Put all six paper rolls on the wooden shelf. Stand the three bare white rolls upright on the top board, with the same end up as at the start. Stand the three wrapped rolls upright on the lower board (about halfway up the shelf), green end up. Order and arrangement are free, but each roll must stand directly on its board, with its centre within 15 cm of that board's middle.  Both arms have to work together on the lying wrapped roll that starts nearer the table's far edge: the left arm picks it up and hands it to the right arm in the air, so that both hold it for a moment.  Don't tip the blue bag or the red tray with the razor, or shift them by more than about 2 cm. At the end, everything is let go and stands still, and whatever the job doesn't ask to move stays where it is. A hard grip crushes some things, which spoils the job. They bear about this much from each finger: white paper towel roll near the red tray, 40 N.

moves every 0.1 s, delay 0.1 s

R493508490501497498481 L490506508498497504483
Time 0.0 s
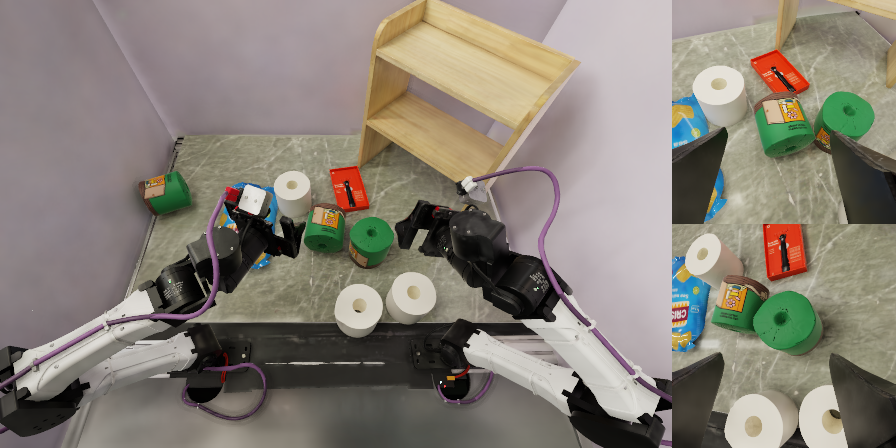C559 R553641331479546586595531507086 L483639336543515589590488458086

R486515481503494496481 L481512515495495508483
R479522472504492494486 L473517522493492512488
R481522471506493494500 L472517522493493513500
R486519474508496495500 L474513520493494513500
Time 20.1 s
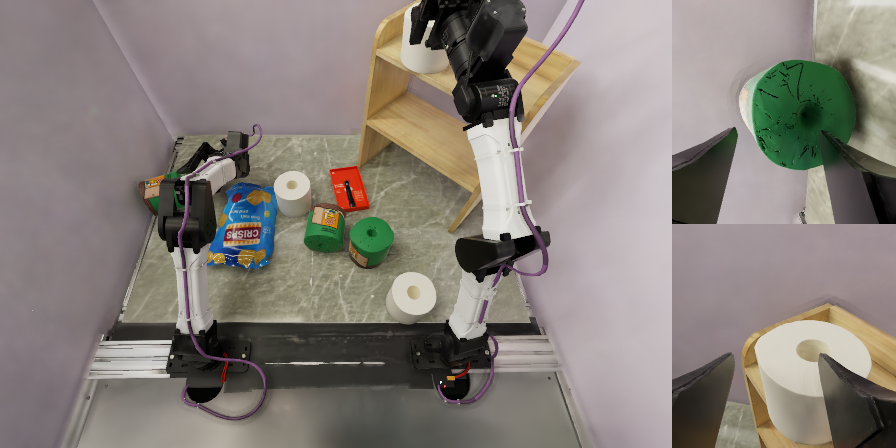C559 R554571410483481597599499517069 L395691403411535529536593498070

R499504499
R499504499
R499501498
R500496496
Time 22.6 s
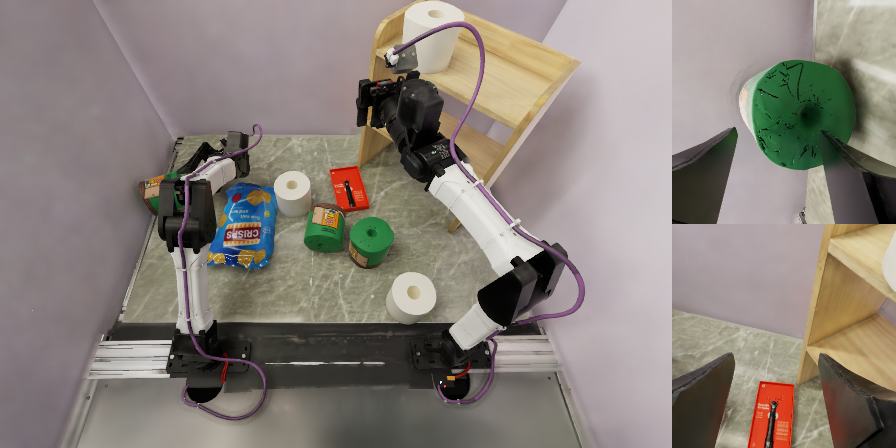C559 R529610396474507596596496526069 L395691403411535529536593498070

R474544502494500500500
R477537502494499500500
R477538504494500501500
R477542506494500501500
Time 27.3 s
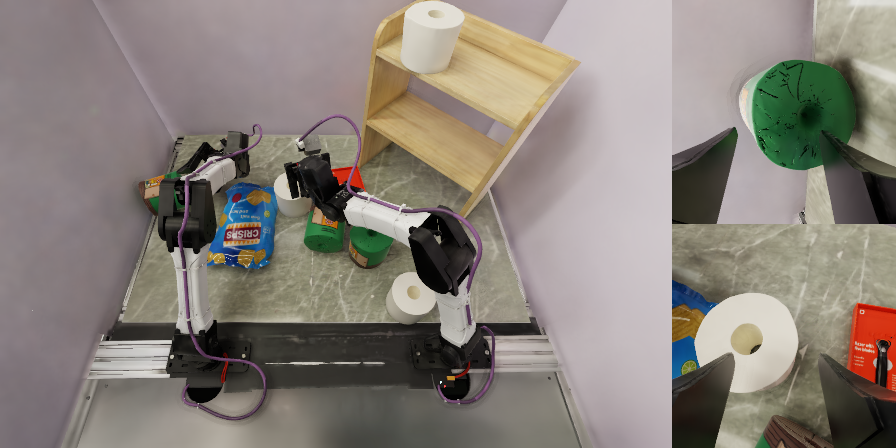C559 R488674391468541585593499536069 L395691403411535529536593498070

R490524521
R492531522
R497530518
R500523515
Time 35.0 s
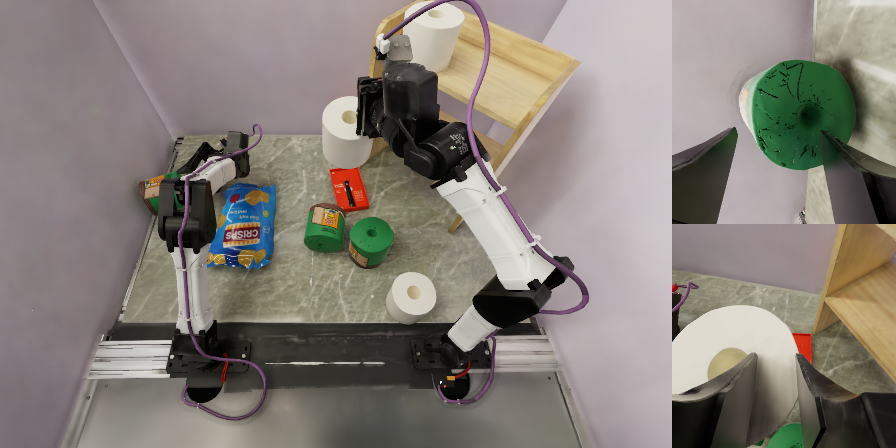C559 R526600375479528594598501522031 L395691403411535529536593498070

R564451489507509497490
R565455493507508496490
R557470498506506495490
R549477501505504495490
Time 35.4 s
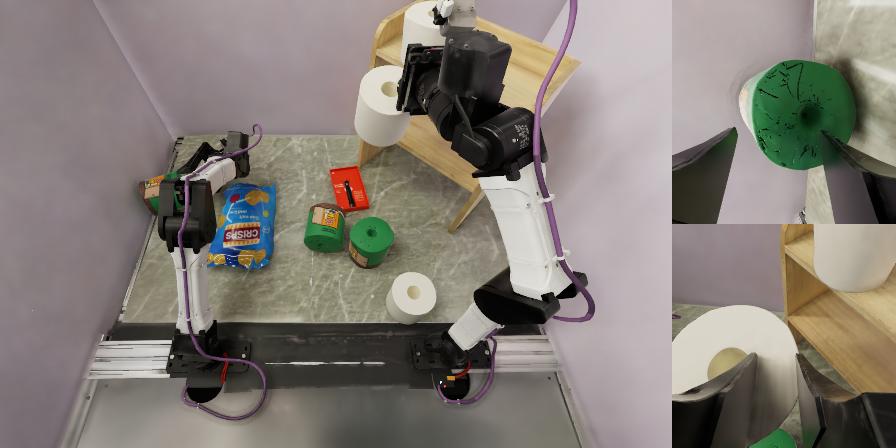C559 R547582374491517598600502509031 L395691403411535529536593498070

R539485505504502495490
R524489502503499496490
R524485504505499497490
R525487508506500497490
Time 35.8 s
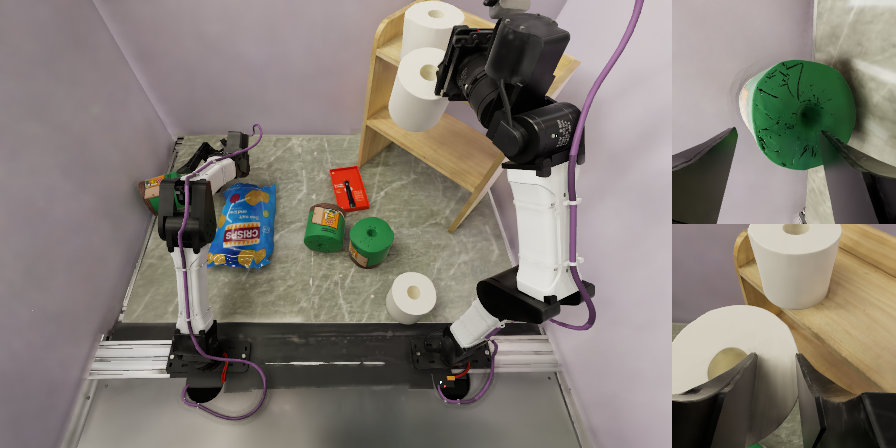C559 R559579376496514599600499504031 L395691403411535529536593498070

R534483512508501498490
R527483510508501498490
R525482511509500498490
R524482513510500498490
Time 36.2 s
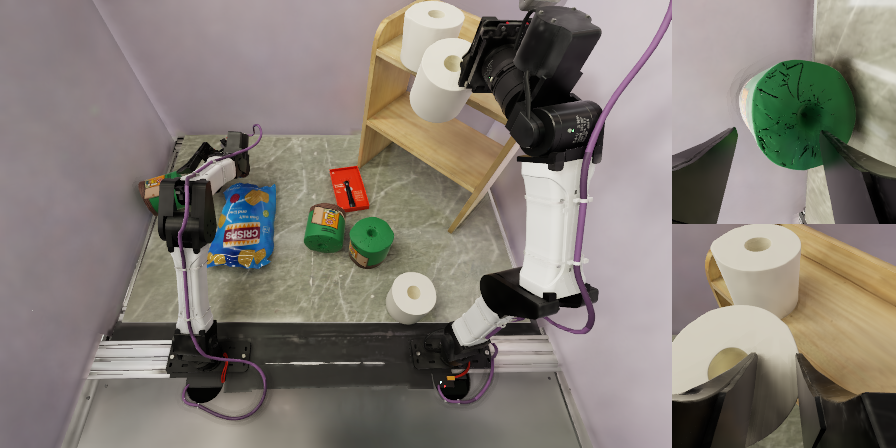C559 R571576380501510599600499499031 L395691403411535529536593498070

R529481516511500498490
R525484513509501498490
R525481512510501498490
R524480515511500498490
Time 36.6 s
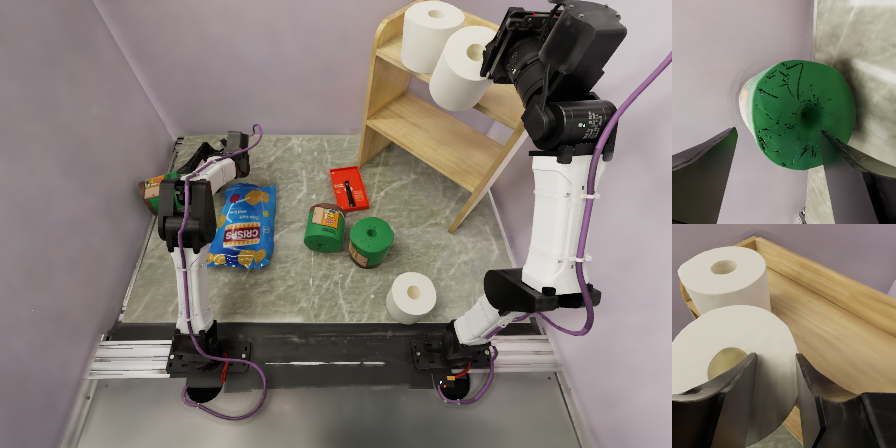C559 R581573383505504600600499495031 L395691403411535529536593498070

R530480519512500498490
R525485517509501498490
R523488522509501498490
R520490526509500498490
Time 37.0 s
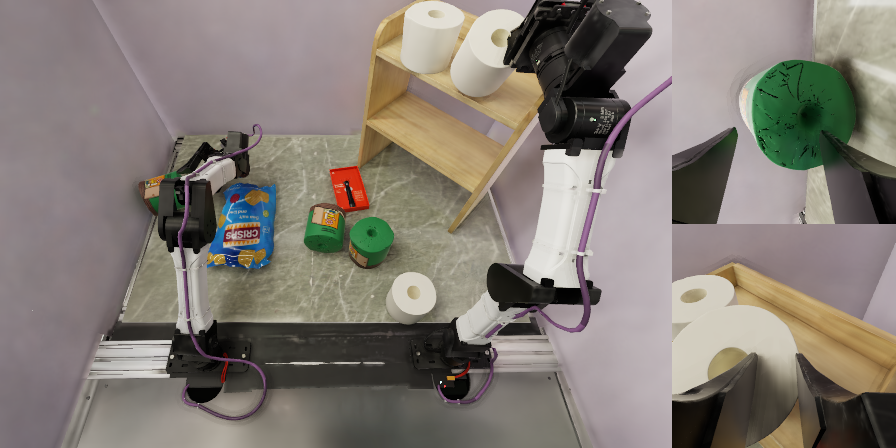C559 R591570388509496600600500491031 L395691403411535529536593498070

R519488526509499498490
R517493531508500499490
R510495531507499499490
R501494527507498499490
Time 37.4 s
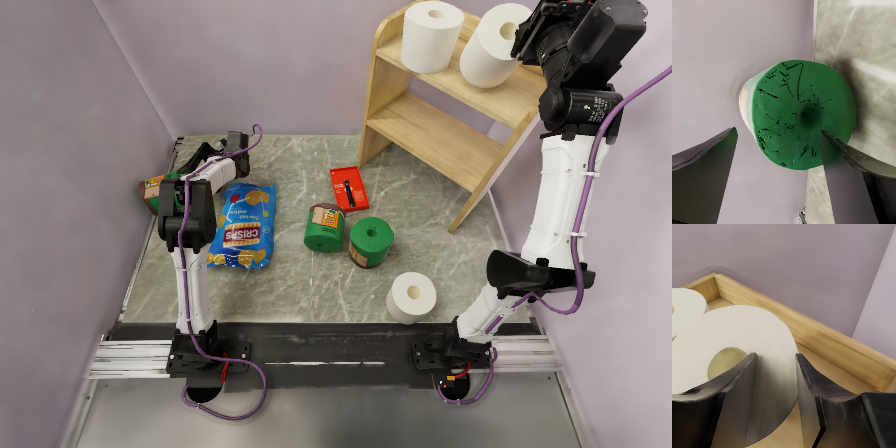C559 R598572398511494599599500489031 L395691403411535529536593498070

R497494521506498499490
R497492515507498499490
R497496512505499499490
R496498511504499499490
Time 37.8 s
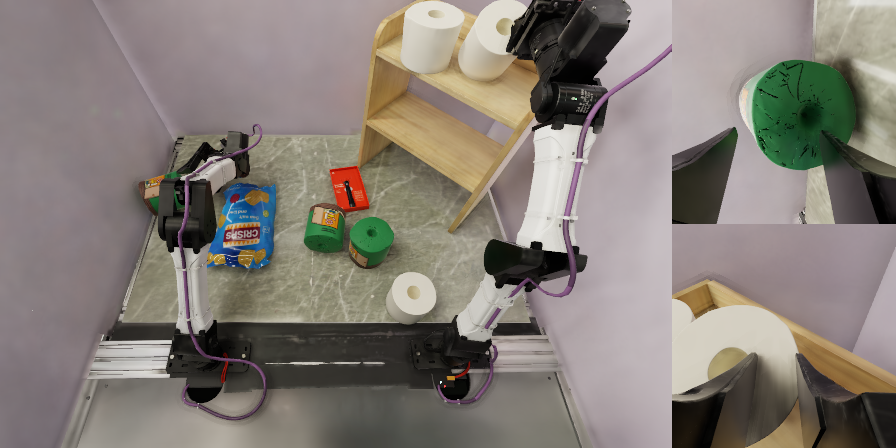C559 R598573404510491599600499490031 L395691403411535529536593498070

R496502511503499499490
R496505511
R496508511
R496506510
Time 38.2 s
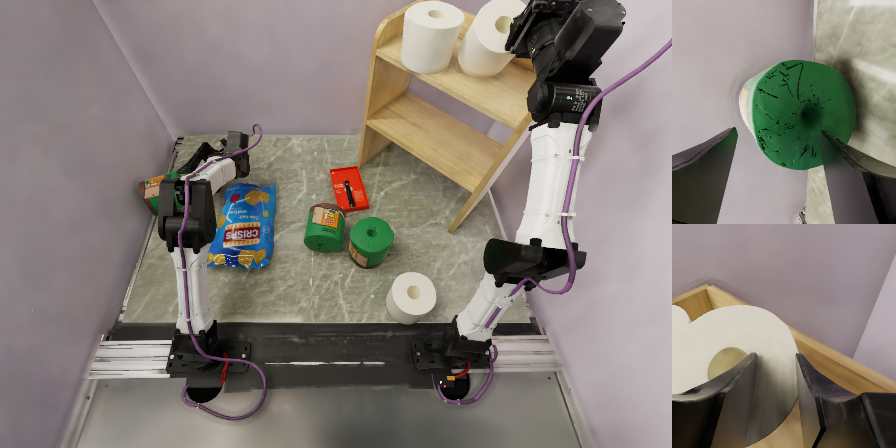C559 R599574406510489599600499490031 L395691403411535529536593498070

R496508509
R495507506
R495507504
R495507502
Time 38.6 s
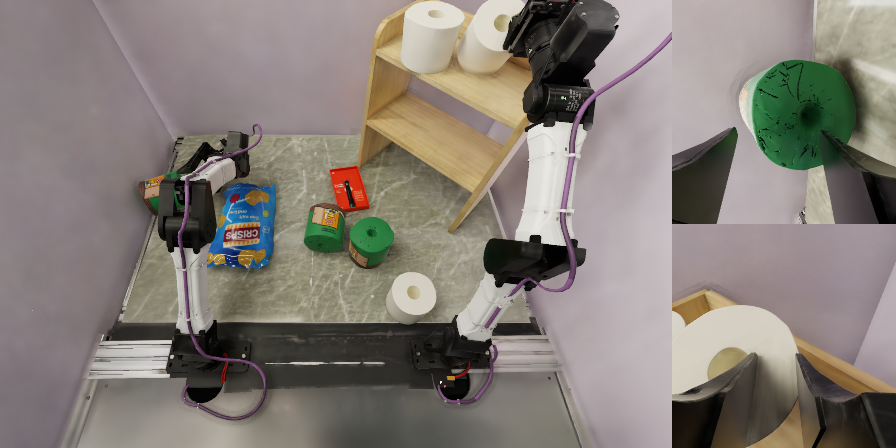C559 R599574408510487599600499490031 L395691403411535529536593498070

R495507501
R495506501
R495506501
R495506500
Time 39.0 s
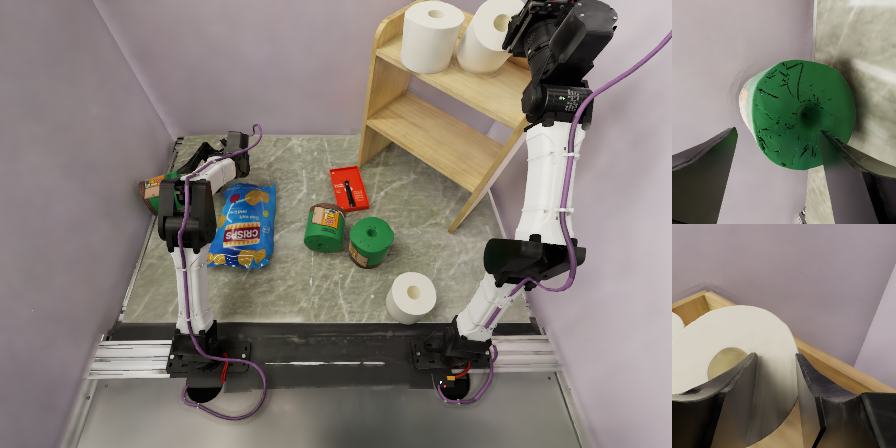C559 R599574409510486599600499490031 L395691403411535529536593498070

R495506499
R495506499
R495506500
R496506500
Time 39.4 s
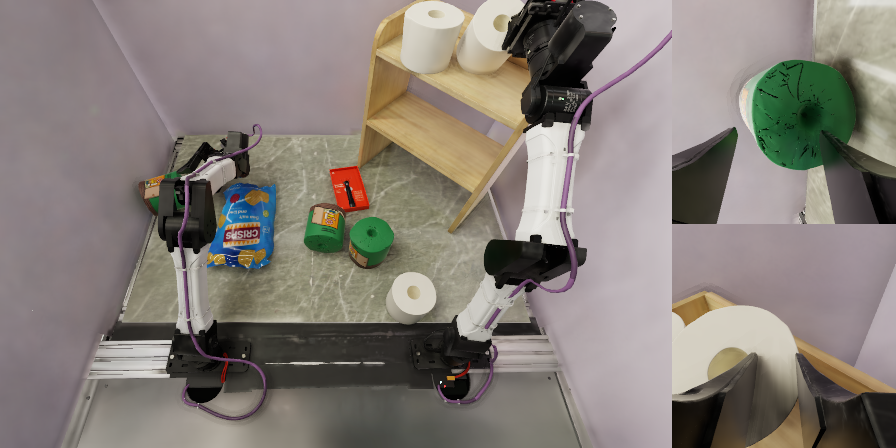C559 R598574408509486599600499491031 L395691403411535529536593498070

R498506500
R500506500
R500506500
R500505500
R500505500
R500505500
R500505500
R500505501
R500505501
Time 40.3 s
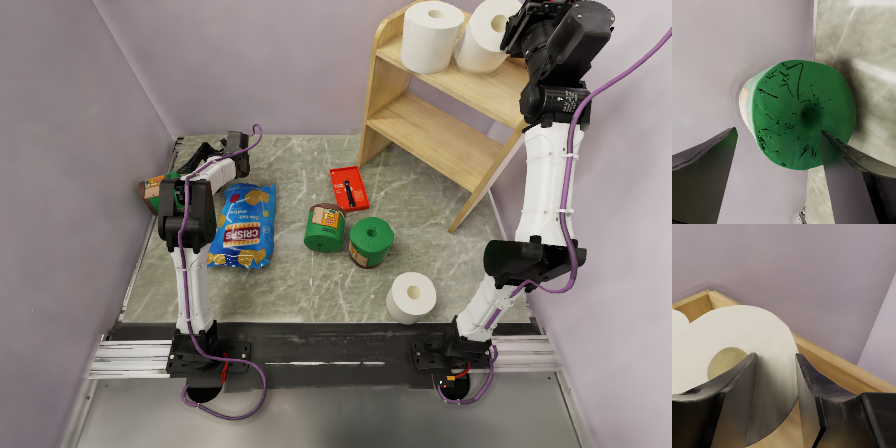C559 R598574408509486599600499491031 L395691403411535529536593498070

R500505501
R500504501
R500504501
R500503501
R501503502
R501503502
R500503502
R500503502
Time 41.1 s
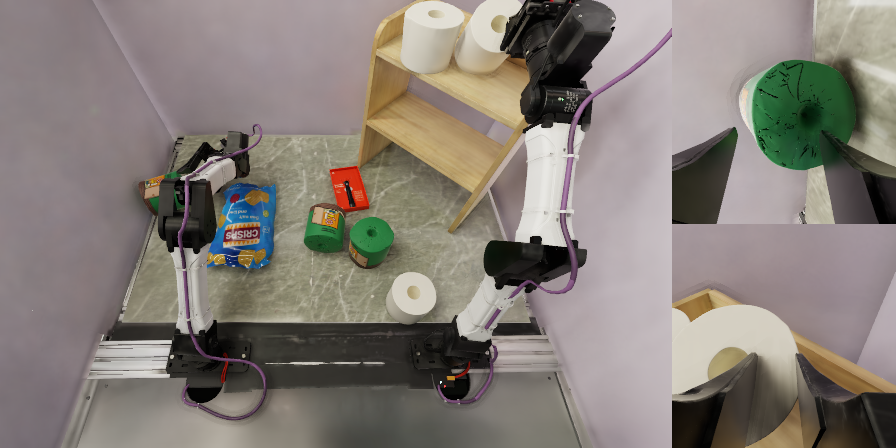C559 R598574408509486599600499491031 L395691403411535529536593498070

R501503502
R500503502
R500503502
R500503502
R500502502500500500521
R500502502500500500521
R501503502499500500520
R500503502
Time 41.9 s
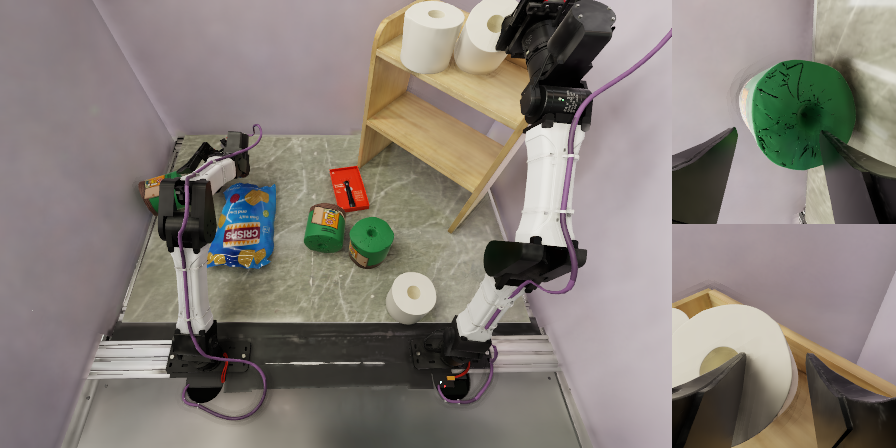C559 R598574408509486599600499491049 L395691403411535529536593498070

R500503502
R501502502
R500502502
R501498500500500500507
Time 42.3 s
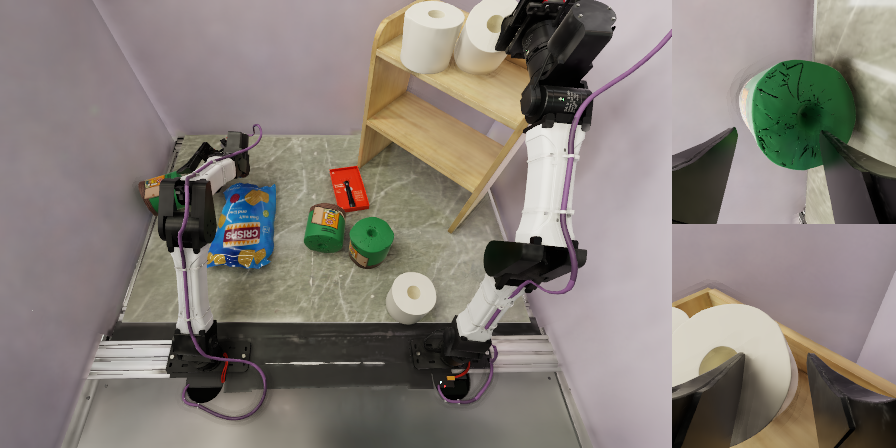C559 R598575408509487599600499491050 L395691403411535529536593498070

R502494497500500500507
R503491496500500500511
R504489495501500500506
R504488496
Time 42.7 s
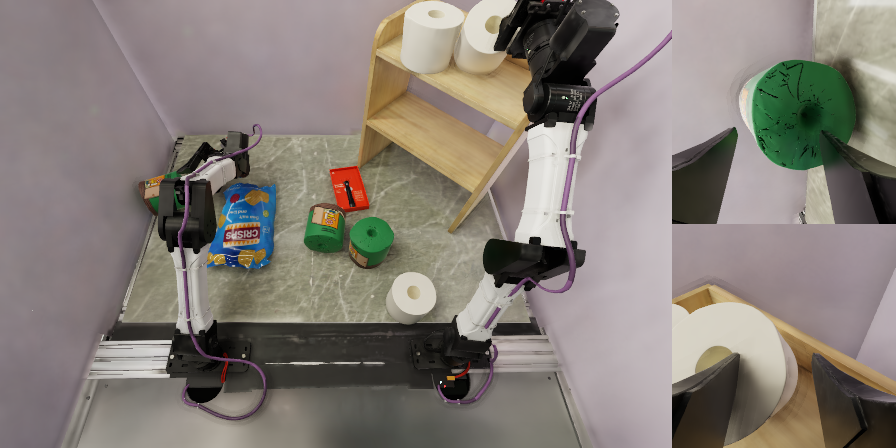C559 R598574407509490599600499491062 L395691403411535529536593498070

R504489496
R504488497504500500500
R504488497504500500500
R505488497505500500500
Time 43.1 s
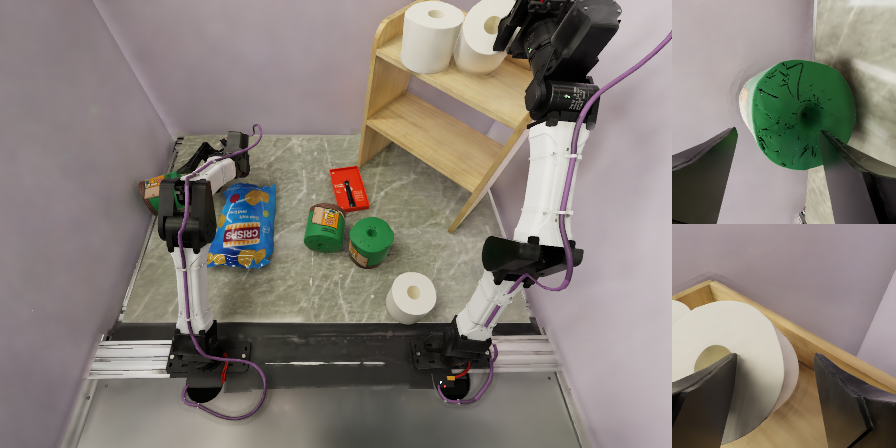C559 R597575407508492599600499492062 L395691403411535529536593498070

R505487498505501500500
R506488498505501500500
R505487498505501500500
R505487498505501500500
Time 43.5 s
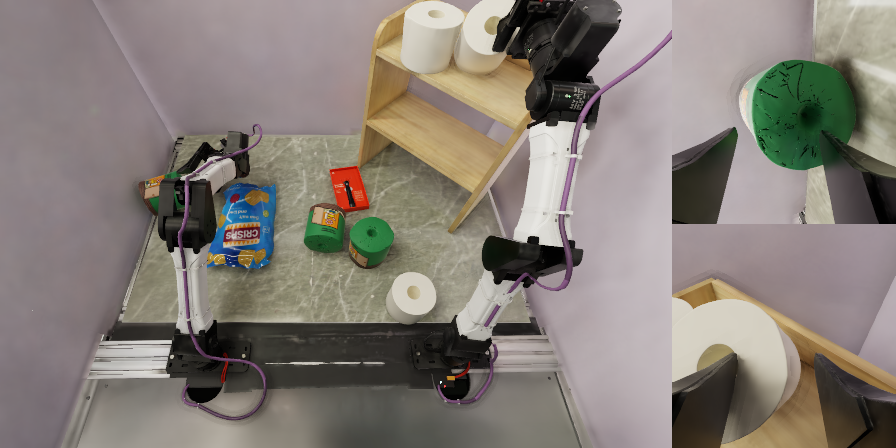C559 R597575407507492599600499493062 L395691403411535529536593498070

R503487498505501500500
R502487497505501500500
R500488497505500500500
R500488496504500500500
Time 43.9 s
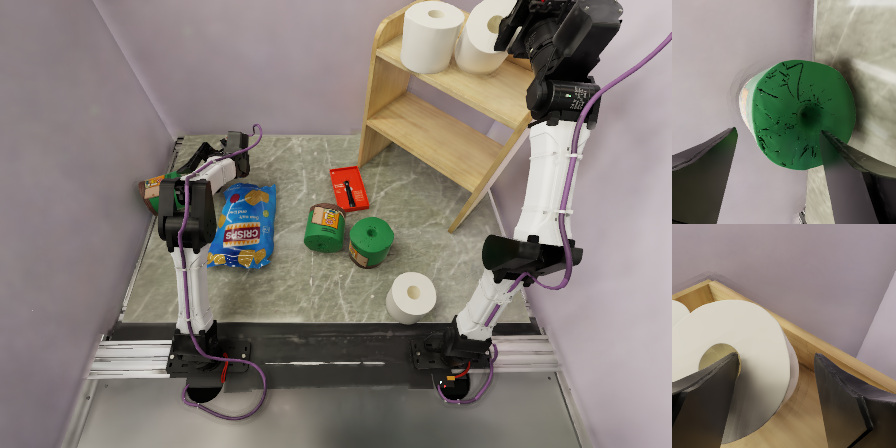C559 R598574407508491599600499492062 L395691403411535529536593498070

R500490496504500500500
R499492497
R499493497
R499496497
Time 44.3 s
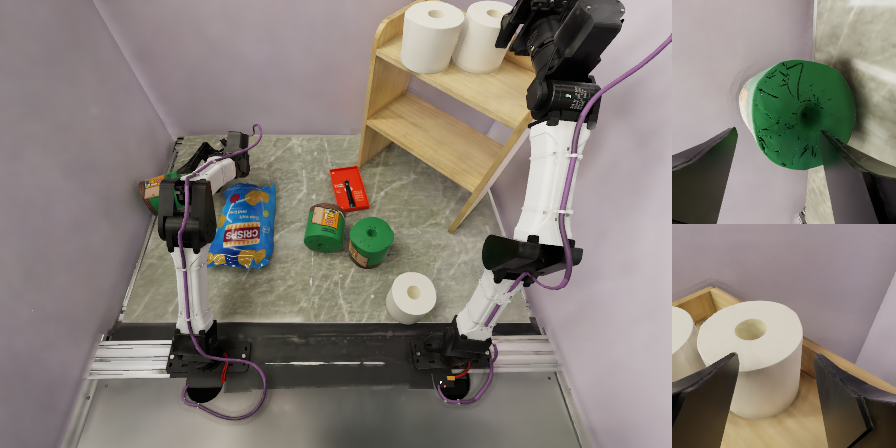C559 R598573407508489599600499492062 L395691403411535529536593498070

R500498497
R500499497
R500499497
R499498496
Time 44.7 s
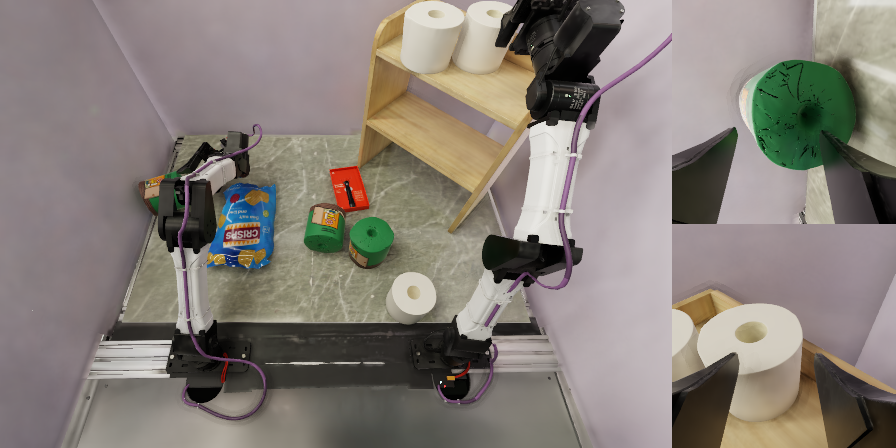C559 R598573408508488599600499492062 L395691403411535529536593498070

R499496495
R499496495
R500498497
R500500499
